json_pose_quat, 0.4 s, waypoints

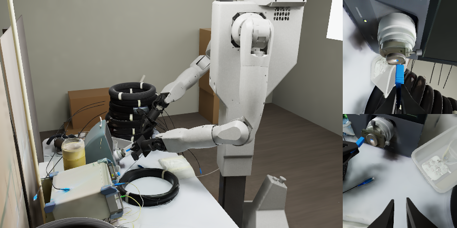R 501 -170 175, 58 27 -77, 41 -91 0, 15. L 555 -45 127, 74 -55 -39, 44 -4 90, 6. Base. Camera 450 1630 935, -6 -94 -34, -100 6 0
{"right": {"position": [0.501, -0.170, 0.175], "rotation": [0.074, -0.918, -0.199, -0.334], "gripper": 0.015}, "left": {"position": [0.555, -0.045, 0.127], "rotation": [0.518, 0.696, 0.460, 0.190], "gripper": 0.006}, "base": [0.000, 0.000, 0.000]}

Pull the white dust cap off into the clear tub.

{"right": {"position": [0.501, -0.170, 0.176], "gripper": 0.016}, "left": {"position": [0.544, -0.060, 0.130], "rotation": [0.520, 0.701, 0.453, 0.184], "gripper": 0.000}, "base": [0.000, 0.000, 0.001]}
